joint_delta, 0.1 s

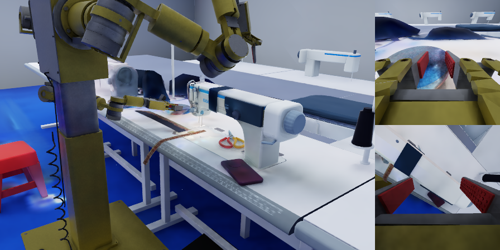R joints -29 76 -119 116 54 -143 -159, 464 -402 325, 26 -1 -97, 59 -79 16, 83. L joints -82 -98 148 -79 88 59 -91, 558 142 36, 97 2 -26, 2 -100 0, 33. Camera -337 -1209 476, 55 77 -32, 82 -58 0

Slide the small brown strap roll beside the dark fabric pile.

L498500504501498490502499
